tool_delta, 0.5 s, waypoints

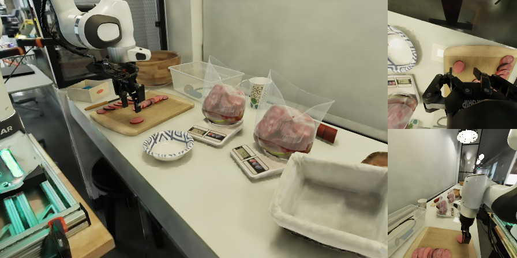R -232 343 819, 0 100 1, -78 -1 63, 69. Camera 416, -2 47 88, 100 3 0

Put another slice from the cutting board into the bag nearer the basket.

R490491500501501501499
